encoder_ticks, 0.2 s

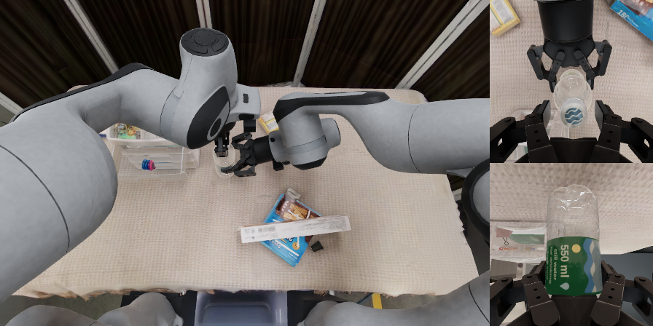R joints -38 42 55 -131 61 142 -9, 452 64 98, -11 90 -42, -99 -13 0, 58. L joints -16 -5 -7 -135 -1 130 20, 451 59 224, 0 -1 -100, -100 -6 0, 52. Camera 150 -12 841, 37 2 -93, 5 -100 0
1614,2521,2670,556,2744,3665,1945,58,1868,1989,1967,515,2035,3522,2270,52

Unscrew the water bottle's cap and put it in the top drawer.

1612,2516,2671,551,2744,3664,1948,18,1868,1984,1967,512,2040,3520,2269,52
